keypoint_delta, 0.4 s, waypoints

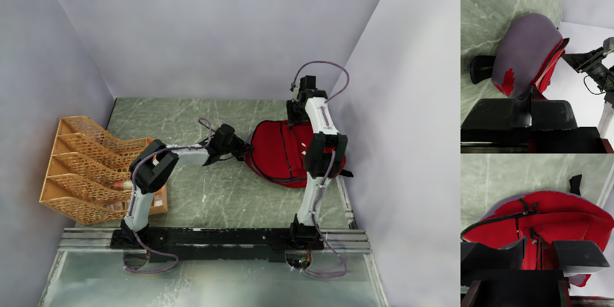R 307 831 672, -5 90 43, 100 1 9, 26. L 118 862 559, 69 49 54, 36 -87 33, 0. Camera 960, 3 85 52, 100 -3 0

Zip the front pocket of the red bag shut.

R497513505496501496505501496 L501523499491514500489512499
